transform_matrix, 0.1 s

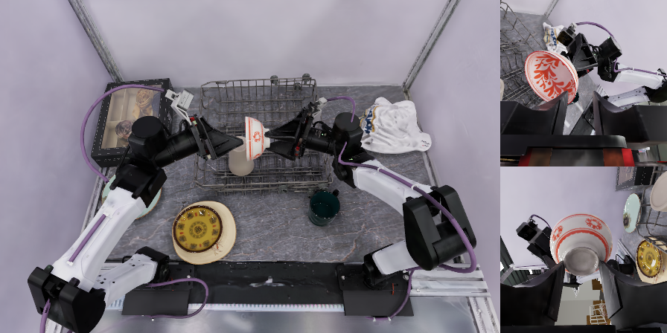R 295 -17 282, 33 94 -2, -2 -1 -100, 51. L 250 73 348, 51 -86 -6, -61 -41 69, 35. Camera -171 9 950, 50 4 -87, 1 -100 -4
right matrix: 0.943 -0.023 0.333 0.295 -0.333 -0.008 0.943 -0.017 -0.019 -1.000 -0.016 0.282; gripper: 0.051
left matrix: 0.614 -0.605 0.507 0.250 0.310 -0.405 -0.860 0.073 0.726 0.685 -0.061 0.348; gripper: 0.035

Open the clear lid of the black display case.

right matrix: 0.956 0.023 0.294 0.306 -0.283 -0.211 0.936 -0.027 0.084 -0.977 -0.195 0.275; gripper: 0.009
left matrix: 0.577 -0.561 0.594 0.271 0.178 -0.624 -0.761 0.127 0.797 0.545 -0.260 0.315; gripper: 0.045
